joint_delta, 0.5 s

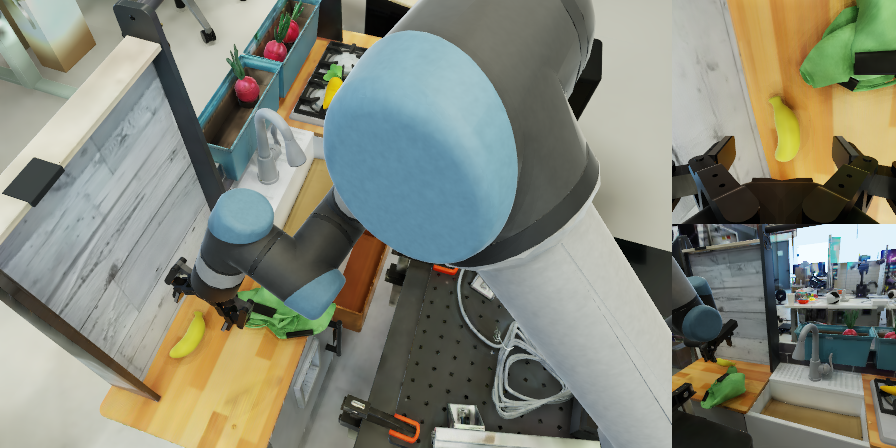R joints -191 -43 111 -176 -75 84, 647 78 453, 33 20 -92, -94 8 -32, 85. Camera 314 304 1227, 20 -51 -83, -93 -37 0

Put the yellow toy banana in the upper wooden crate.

R515511495492505465501
